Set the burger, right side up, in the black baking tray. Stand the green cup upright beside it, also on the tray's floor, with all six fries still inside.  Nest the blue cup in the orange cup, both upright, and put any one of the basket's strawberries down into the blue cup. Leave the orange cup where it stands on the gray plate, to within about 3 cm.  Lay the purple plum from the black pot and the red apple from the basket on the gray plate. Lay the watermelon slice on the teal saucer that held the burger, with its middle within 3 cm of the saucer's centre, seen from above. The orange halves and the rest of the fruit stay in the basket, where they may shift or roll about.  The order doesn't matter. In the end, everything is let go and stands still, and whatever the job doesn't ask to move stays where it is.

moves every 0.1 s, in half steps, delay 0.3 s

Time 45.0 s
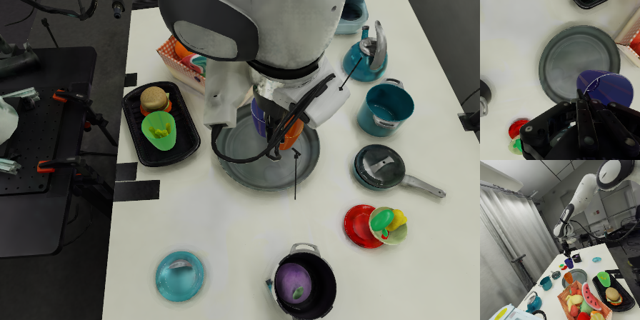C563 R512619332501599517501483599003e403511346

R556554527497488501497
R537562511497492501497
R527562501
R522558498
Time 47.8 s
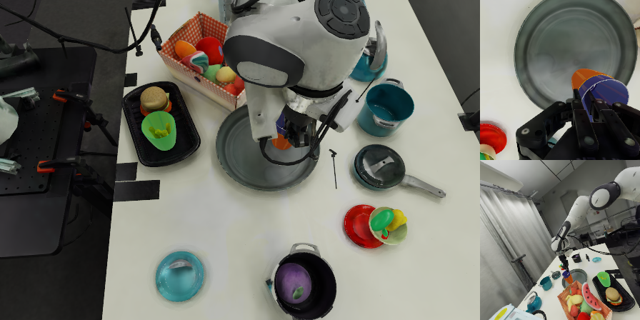C563 R524644342497599515489484598019e417528347

R501494498
R498496499
R497496501
R496498503
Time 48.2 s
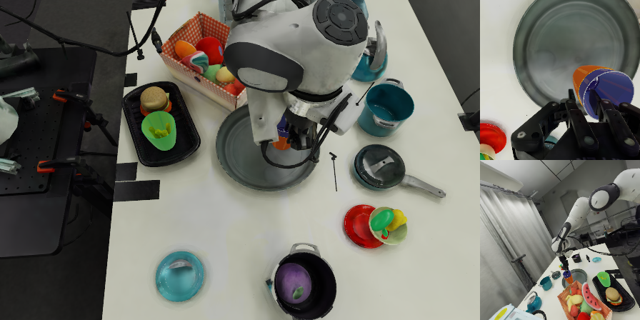C563 R525645342499599516489484598028e418529346

R497498501
R496498500
R496498500
R496498500
R496498500
R496498500
R496498500
R496498500
R496498500
R496498500
R496498500
R496498500
R496500500
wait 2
R500476491
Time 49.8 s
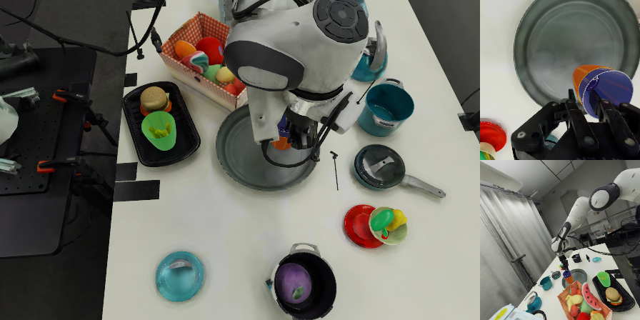C563 R525644342499599515489485598028e418529346

R501452480
R500448453498502499540
R497454428497500501540
R494468413497500501539
